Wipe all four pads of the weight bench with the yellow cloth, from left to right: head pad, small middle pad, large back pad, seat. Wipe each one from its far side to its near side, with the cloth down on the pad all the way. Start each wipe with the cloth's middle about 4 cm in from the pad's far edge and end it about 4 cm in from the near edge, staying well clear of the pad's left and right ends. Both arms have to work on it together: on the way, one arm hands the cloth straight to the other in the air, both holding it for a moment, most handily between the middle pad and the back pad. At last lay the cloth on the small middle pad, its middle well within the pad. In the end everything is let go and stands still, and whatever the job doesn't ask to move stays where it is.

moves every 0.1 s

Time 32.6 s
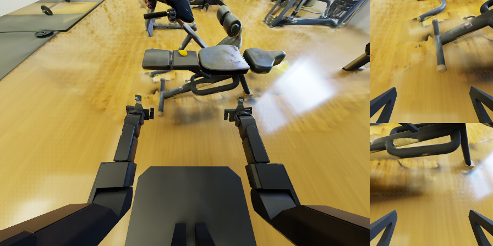C560 R577630352513555582598482497099e581604235 L436628355491554583599517500099e430604237

R498492499498492500500 L500495500499498499500
R497483498497484500500 L500488501499495498500
R501467496500482498500 L504478500501494498500
R496461492499482499500 L507474499501494497500
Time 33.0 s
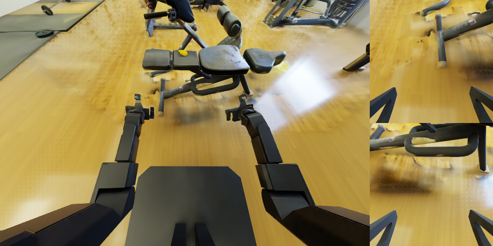C560 R574624349493560579597486519099e590601234 L436626353487559580599515505099e432605237

R485458487499481500500 L509469497502495497500
R482457485500481499500 L508466494502494498500
R481458483500481499500 L511464492502494498500
R479459483499481499500 L514465490502495497500
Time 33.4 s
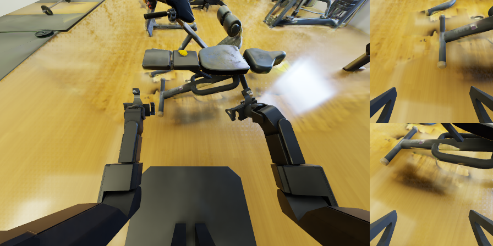C560 R567611343472563573590490543099e599596234 L439617350482560578598513512099e437606237

R478460483499481499500 L515467487501495497500
R478457485501480499500 L515469485501494498500
R478458484501480499500 L519470485501495498500
R478461483500481499500 L521471485501496497500
